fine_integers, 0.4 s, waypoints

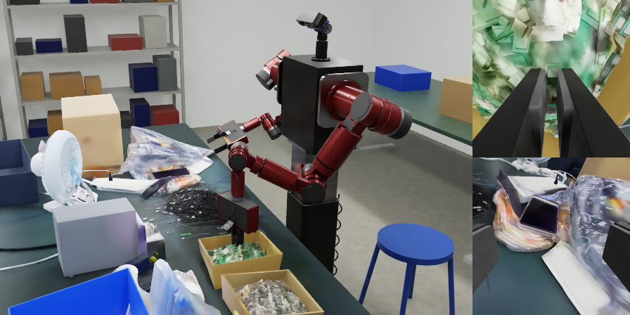R 286 -440 136, 92 -2 -39, 10 -95 29, 78. L 445 318 69, 0 0 -100, 34 -94 0, 7. Camera 945 1676 884, -32 -88 -34, -94 34 0
28622,-44043,13631,24441,3635,16231,7760,44549,31807,6866,30910,5477,0,725

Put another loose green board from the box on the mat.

28622,-44043,13631,24441,3635,16231,7760,44592,31838,7942,30888,5497,23,154
